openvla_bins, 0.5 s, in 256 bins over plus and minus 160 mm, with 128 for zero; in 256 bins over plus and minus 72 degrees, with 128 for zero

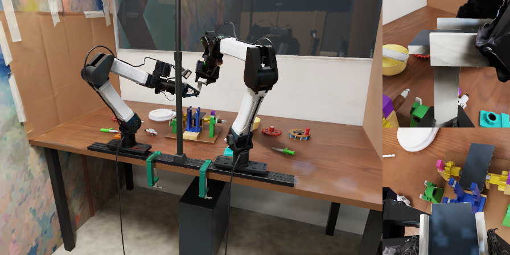R 48 -212 1289, -28 44 86, 95 26 18, 45. L 26 -162 1325, 96 21 16, 10 26 -96, 12. Camera 575, 0 -93 -36

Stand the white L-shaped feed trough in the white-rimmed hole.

128 127 128 128 128 128 0 128 128 128 128 128 128 70
